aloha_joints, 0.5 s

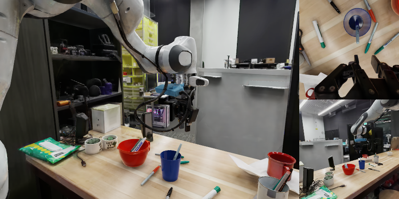R joints -9 13 -3 -108 -1 122 19, 603 -134 191, -1 -4 -100, 51 86 -3, 34. Camera -50 -390 437, 83 53 -19, 54 -84 0
[-0.153, 0.231, -0.060, -1.877, -0.020, 2.134, 0.329, 0.39]

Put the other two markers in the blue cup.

[-0.055, 0.467, 0.066, -1.571, 0.052, 1.857, 0.334, 0.33]
